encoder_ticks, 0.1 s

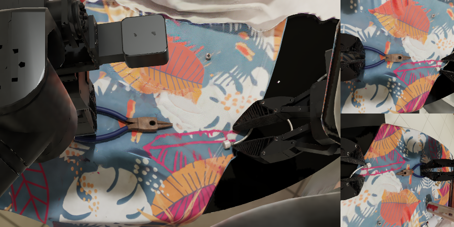R joints 9 -10 1 -110 36 12 86, 335 -110 11, 10 67 -73, 99 -14 1, 24. L joints -13 27 -36 -112 -47 43 -88, 360 94 13, -1 -34 -94, -100 3 0, 7. Camera 1 200 852, 39 -23 -89, -9 -97 21
2150,1930,2056,798,2462,2184,3027,24,1905,2357,1639,769,1512,2541,1051,7

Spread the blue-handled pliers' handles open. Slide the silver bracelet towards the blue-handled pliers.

2151,1940,2051,795,2477,2179,3043,10,1905,2357,1640,769,1512,2540,1051,47
